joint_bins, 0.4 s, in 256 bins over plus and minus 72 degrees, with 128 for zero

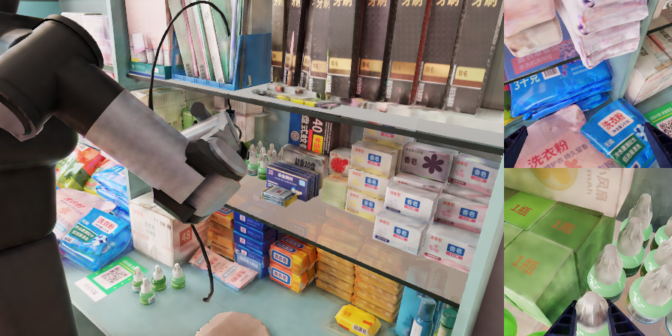R joints -41 -38 41 -98 -23 42 -60, 550 -53 323, 75 43 -50, 50 -87 0, 26. L joints 52 43 45 -125 108 49 145, 242 414 381, 75 -31 -59, -38 -92 0, 103. Camera -227 -765 749, 71 59 -39, 64 -77 1

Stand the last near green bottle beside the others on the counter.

133 117 124 112 124 133 130 42 128 128 128 128 128 128 128 255
